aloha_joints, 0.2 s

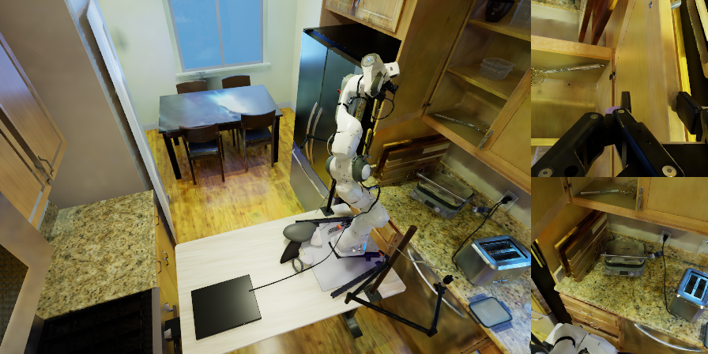R joints -2 -45 33 -87 11 100 19, 233 364 781, 74 25 -62, -31 95 2, 43. Camera -834 -745 1411, 23 70 -67, 95 -31 0
[-0.039, -0.784, 0.581, -1.524, 0.188, 1.751, 0.328, 0.51]

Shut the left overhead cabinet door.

[-0.033, -0.867, 0.447, -1.677, 0.159, 1.813, 0.248, 0.52]
